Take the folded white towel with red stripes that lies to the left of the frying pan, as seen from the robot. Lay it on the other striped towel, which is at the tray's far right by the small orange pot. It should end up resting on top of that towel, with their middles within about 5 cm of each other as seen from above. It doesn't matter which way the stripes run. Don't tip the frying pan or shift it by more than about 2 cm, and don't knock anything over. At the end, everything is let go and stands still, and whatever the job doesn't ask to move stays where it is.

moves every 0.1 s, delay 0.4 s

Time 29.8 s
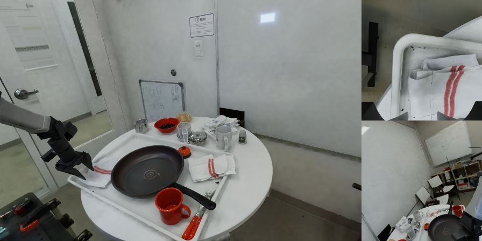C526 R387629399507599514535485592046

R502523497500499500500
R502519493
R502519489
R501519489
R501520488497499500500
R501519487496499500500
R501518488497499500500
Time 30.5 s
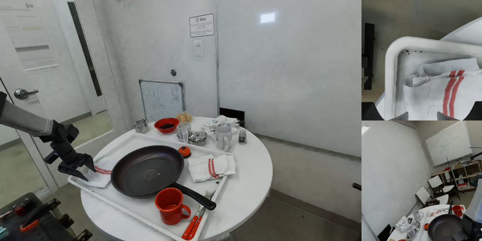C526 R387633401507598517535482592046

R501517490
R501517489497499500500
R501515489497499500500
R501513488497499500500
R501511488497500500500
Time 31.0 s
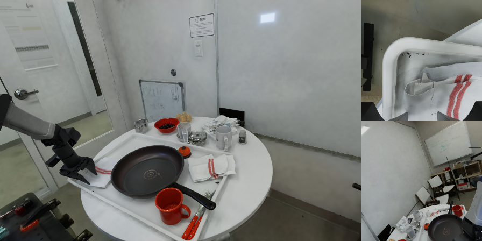C526 R387637401506598516535482592046

R501511488497500500500
R501511488497500500500
R501511488497500500500
R501509488496500500500
R500508489496500500500
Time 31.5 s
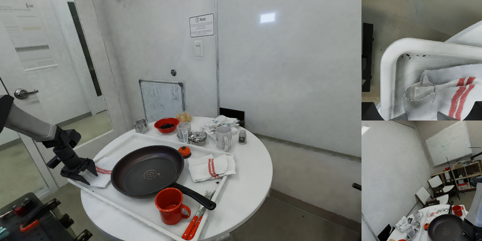C526 R387638401506598517534482592046

R500507490497500500500
R500506492497500500500
R500506492497500500500
R500505492
R500506492497500500500
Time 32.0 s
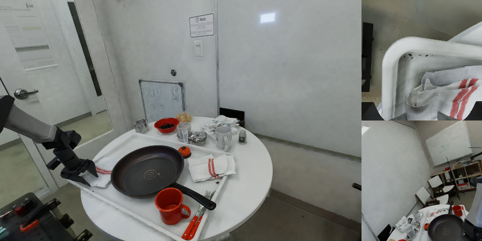C526 R387640400506598517534482592046

R500506492497500500500
R500506492497500500500
R500505492497500500500
R500506492497500500500
R500506492497500500500
R500506492497500500500
R500506492497500500500
R500505492497500500500
R501500494503500497500
R502495497509500495500
R502494498514500493500
R503494500516501491500
R504494503516501491500
R505494505517501491500
R506494508518502491500
R506493510519502490500
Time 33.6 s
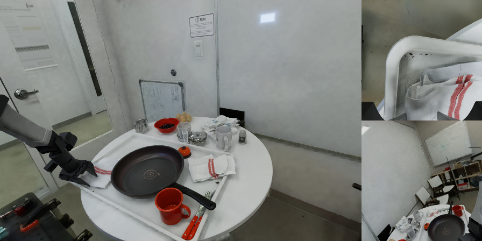C526 R387639400509595529533469589046

R506496509512502492500
R500500500500500500500
R500500500500500500500
R500503496
R500504494
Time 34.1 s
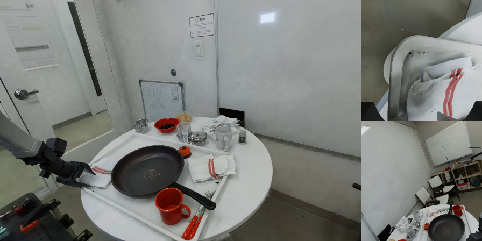C526 R388637401516587546529451582046

R499504494
R499505495
R499505495
R499505495
R499505495
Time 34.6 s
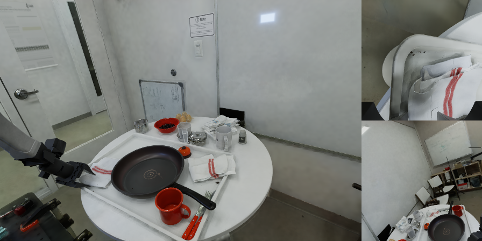C526 R388637400516587547529450582046

R499505495
R499505495
R499505495
R499505495
R499505495
R498506492498501499472
R497507489498501499472
R498505490500502498482
R500500496502503497500
R499499498501502498506
R499499498500502499506
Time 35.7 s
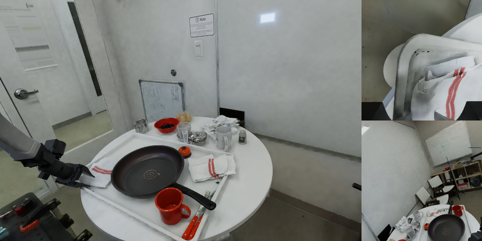C526 R387638398516587546529452583026

R499499498500502499506
R499499498500502499506
R499499498500502499506
R499499498500502499506
R499499498500502499506
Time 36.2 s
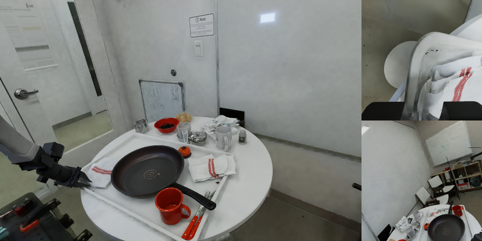C526 R387639397517587546528451582012

R500499498500502499506
R500499498500502499506
R500499499500501499506
R500499499500500499506
R499500500500500500506
R499500500500499500506
R499500501500499500506
R499501500500499500487
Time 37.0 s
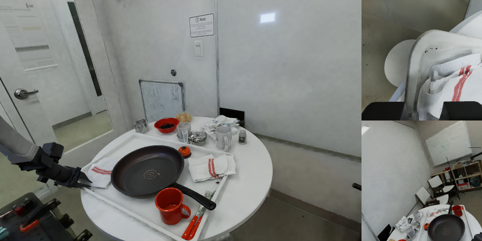C526 R388639396519587546530450581012

R499503499500499500487
R498498499500499500490
R498493499500499501492
R497486501501500501492
R496478504502501500492
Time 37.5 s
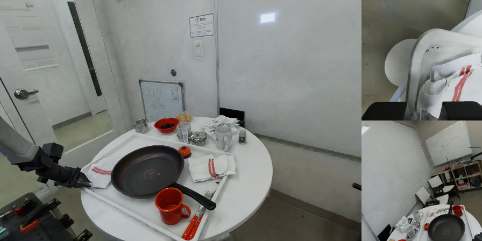C526 R388639396520587546530450581009

R492469513507504500492
R489459523511507499492
R490445526515506499492
R491431528519503499492
R495437530519502500492
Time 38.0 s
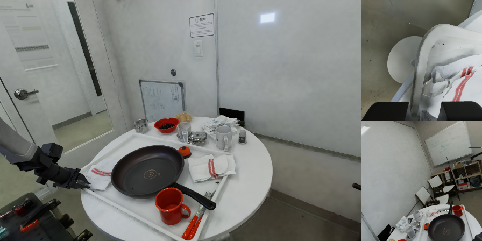C526 R388639393522588542530453583008

R497451527517501500492
R497468522512500500492
R496474520510500501492
R496474520510500501492
R496474520510500501492
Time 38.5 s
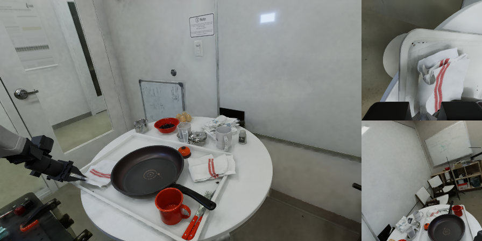C526 R386628394527585546532447579008

R496475519510499501492
R497478518508499501492
R498487511505499501492
R499496505
hold
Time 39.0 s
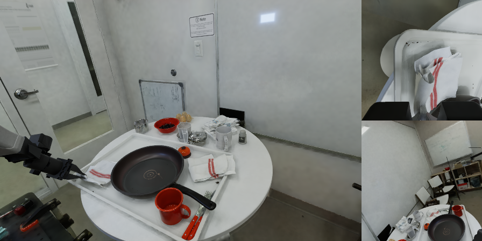C526 R386625395528583549532444577008

R500502499
R500502499
R500502499
R500502499
R500502499
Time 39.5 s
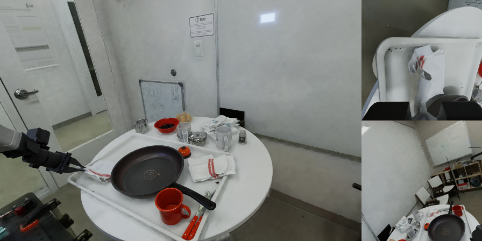C526 R386620399527580554532440573008

R500502499
R500502499
R500502499
R500502499
R500502498
R501502499
R501502498
R501483498501501499492
R501464498503501498492
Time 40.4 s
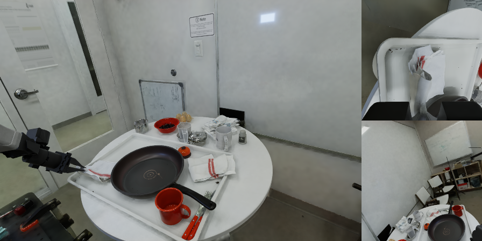C526 R385620400526580554532440573008

R502446501505501497492
R503433508509501497492
R508426512512505499492
R513424511513510501492
R524427509514514504492
R535431507516518506492
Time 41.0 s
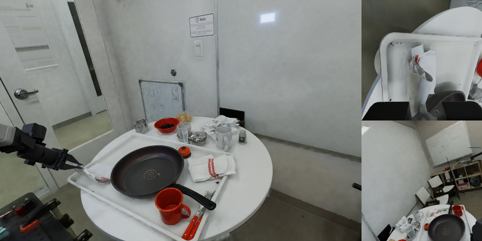C526 R386612397527580553532441574008

R545449503516521509492
R546465501516521511492
R530482499511514509492
R528490500510512509492
R532491500512513510492
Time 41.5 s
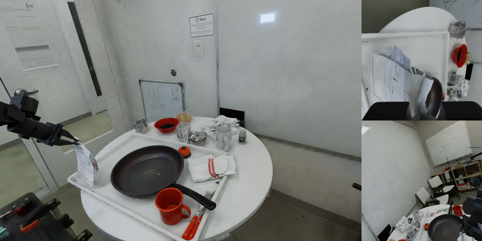C526 R392586401530573561541432561008

R532491499511512509492
R536494496511513509492
R537496496511513510492
R532499495510512510492
R534502494509513510492
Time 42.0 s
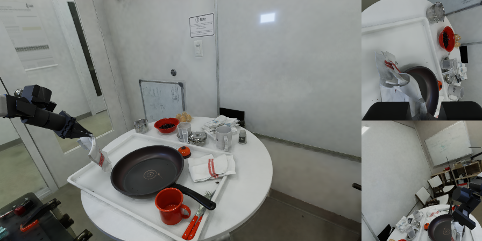C526 R407581401535568565559430541008

R535503495510513511492
R532505496508511510492
R534508496508512511492
R537509498509513512492
R533510500508512511492
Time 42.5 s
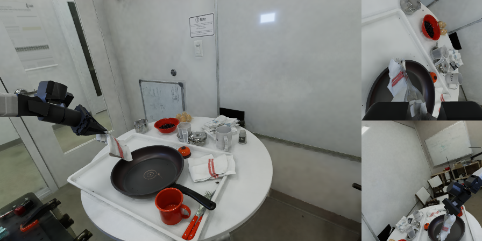C526 R423578400540562568570432520008

R536509501509512512492
R539504504511513512492
R536502505510512510492
R538503503510513511492
R539504503511513512492
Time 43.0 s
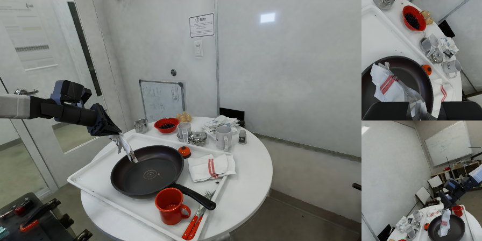C526 R437580397545559567579439501008

R537504503510512511492
R539504502511513511492
R540504503512513511492
R537505503511512510492
R539506501510513511492
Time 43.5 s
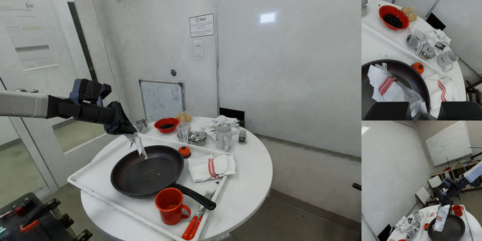C526 R452580396549556567584449481008

R541506501511513512492
R537506502510512511492
R539508500511513512492
R541509500511514512492
R536510500510512512492
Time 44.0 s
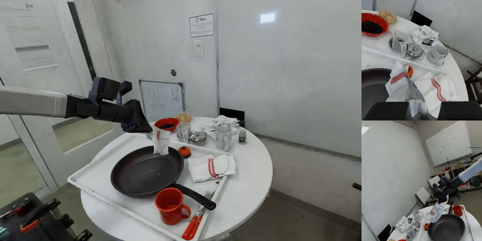C526 R467580396554552566584461462008

R538510498510513512492
R541510498511514513492
R537509500510513511492
R539510498511514512492
R538511498510513512492
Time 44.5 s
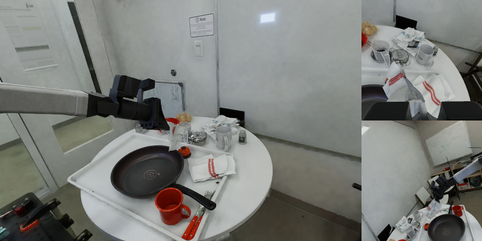C526 R482579395559549563580475445008

R537511499510512511492
R526512498507509509492
R521512499507508508492
R519511501506507508492
R520511500506507507492
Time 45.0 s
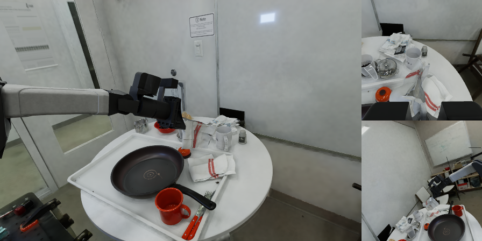C526 R497579395564549560572491431008

R520512498505507507492
R518513497504507507492
R516513498503506506492
R515514499503506505492
R515514498503505505492
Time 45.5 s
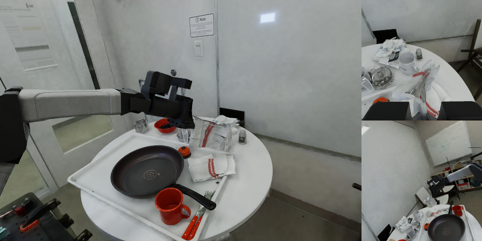C526 R504579395566548558566501425008

R515514497503506505492
R513514496502505505492
R510514497501504504492
R508514497501503504492
R507514498500503503492
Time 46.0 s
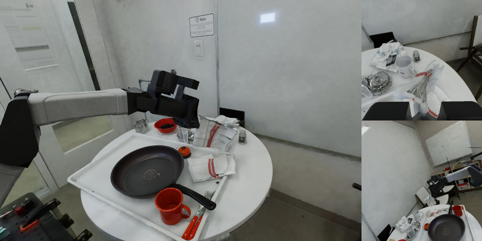C526 R509579395567548557563506422008

R507514498500503503492
R507514498500503503492
R505513497500503503492
R504509497500502502492
R502503498
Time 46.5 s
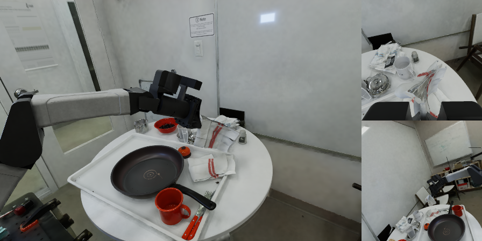C526 R510579394567548557561508421008

R501498499
R500497500
R500497500
R500497500
R500497501
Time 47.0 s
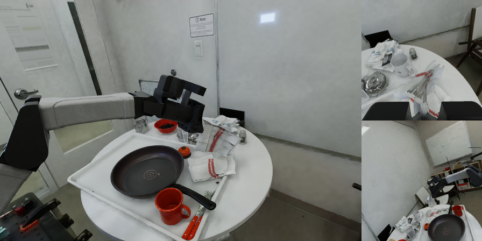C526 R511583394566550555559510420008

R500497500
R500497501
R500497501
R500497500
R500498500
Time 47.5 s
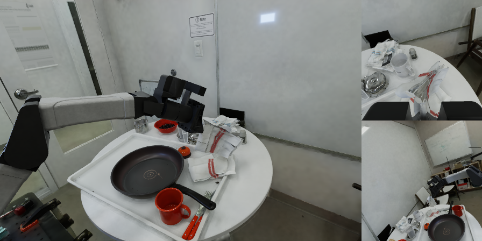C526 R511583394566550555559510420008

R500498500
hold
hold
hold
hold
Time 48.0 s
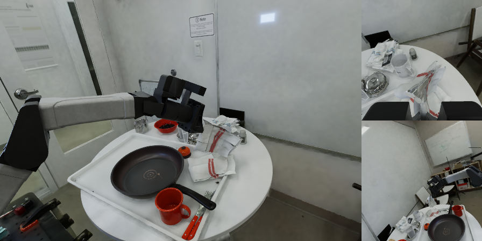C526 R511583394566550555559510420008

hold
hold
hold
hold
hold
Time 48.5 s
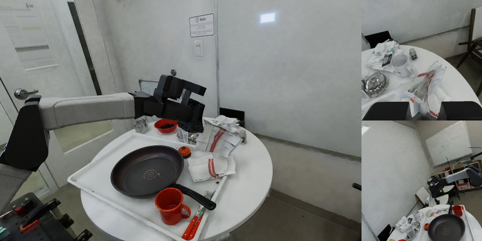C526 R511583394566550555559510420008

hold
hold
hold
hold
hold
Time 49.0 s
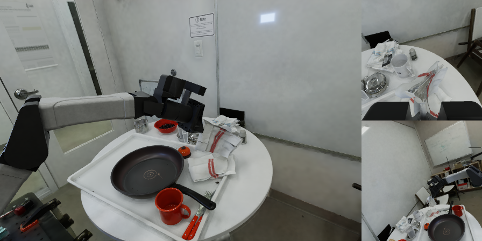C526 R511583394567550555559510420008

hold
hold
hold
hold
hold
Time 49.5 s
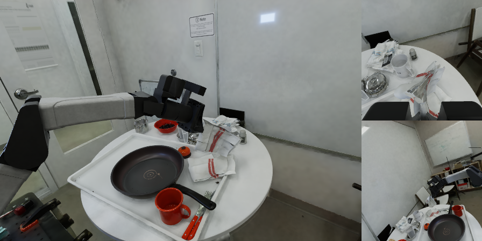C526 R511583394567550555559510420008

hold
hold
hold
hold
hold
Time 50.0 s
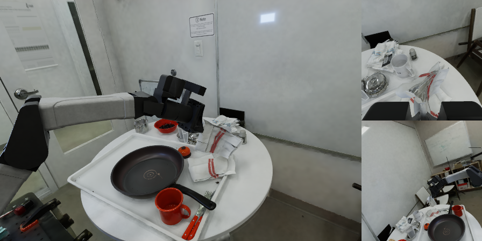C526 R511583394567550555559510420008

hold
hold
hold
hold
hold
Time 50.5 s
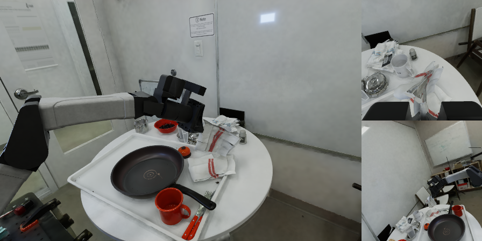C526 R511583394567550555559510420008

hold
hold
hold
hold
hold
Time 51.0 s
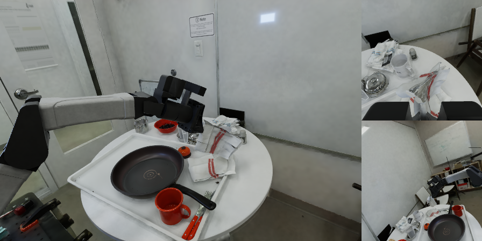C526 R511583394566550555559510420008

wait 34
R504514502501499496492
R508528504502498491492
R506535502500498493492
R503546500498498494492
R506546502500498490492
R505543501499498491492
R500550498491496494492
R499557498485495494492
R496559496479493493492
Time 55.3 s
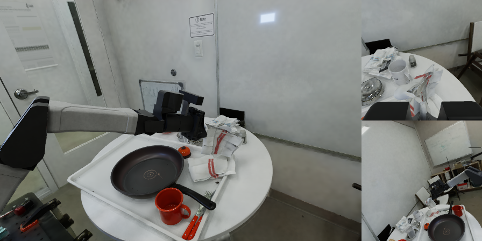C526 R515589396572535559562505422008

R492563495475493493492
R489565496472492494492
R488560497472491493492
R487554502471490493492
R486552504471489494492
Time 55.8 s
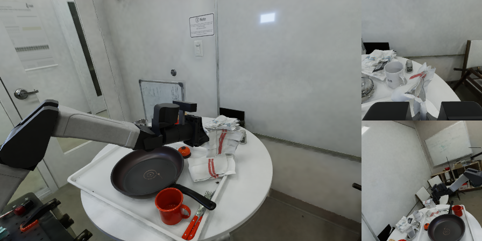C526 R516594394575527561565488425008

R486550505471489494492
R486552503470490495492
R487553502469490496492
R487554502469489496492
R489552503470488496492
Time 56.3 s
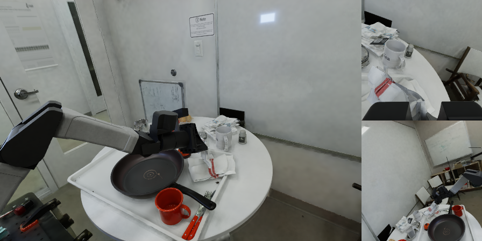C526 R514602392573534559568458440008

R490551503470487496492
R490551504470487496492
R492548505471486495492
R493544506471486496492
R495540506472486497492
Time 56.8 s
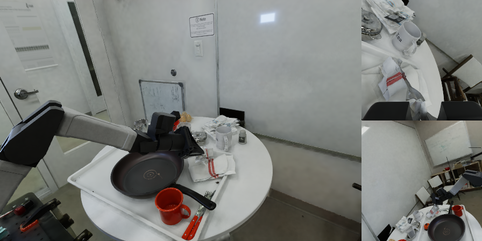C526 R510607391569546556569436466008

R498535505479490498492
R498536505480490499492
R497539504479489500492
R497538504481491501492
R497539504480490501492
